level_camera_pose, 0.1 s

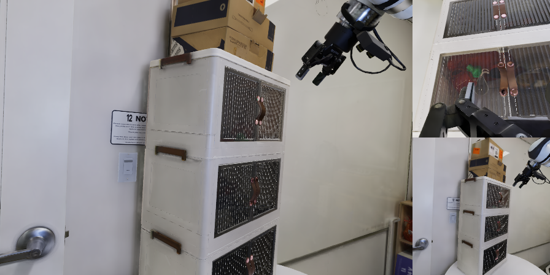R 280 -153 718, -40 75 52, -79 0 -61, 87. Camera 613, 0 3 100, 100 -6 0
R570462429460575552421500439087

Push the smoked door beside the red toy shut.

R571463429460575552420500439087
